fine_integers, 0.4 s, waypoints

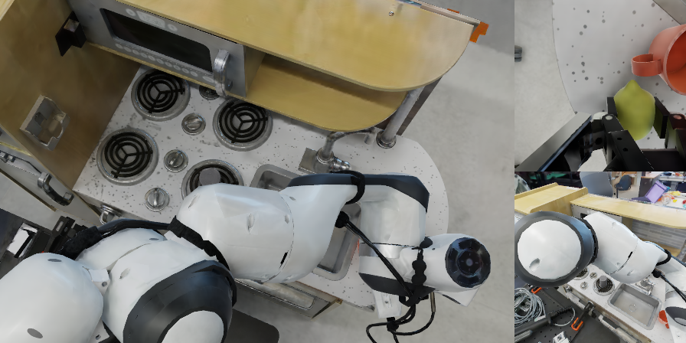R 573 -441 24, 13 10 -99, 79 58 17, 36. Camera 286 -261 1081, 31 14 -94, 42 -91 0
57344,-44054,2359,13789,27302,2344,3630

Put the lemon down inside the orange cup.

54774,-46529,13546,13783,27274,2378,0
